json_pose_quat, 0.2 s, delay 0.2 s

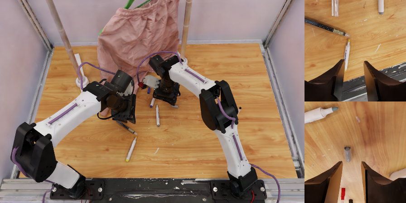R 377 -72 45, 5 7 -100, 97 -23 3, 33. L 242 104 130, 25 -28 -93, -15 -96 25, 33. Camera -171 -9 979, 50 3 -86, 0 -100 -3
{"right": {"position": [0.377, -0.072, 0.045], "rotation": [0.014, -0.784, -0.619, -0.042], "gripper": 0.033}, "left": {"position": [0.242, 0.104, 0.130], "rotation": [0.137, 0.980, -0.058, 0.134], "gripper": 0.033}}

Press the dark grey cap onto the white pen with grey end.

{"right": {"position": [0.370, -0.074, 0.014], "rotation": [0.011, -0.788, -0.616, -0.019], "gripper": 0.032}, "left": {"gripper": 0.034}}
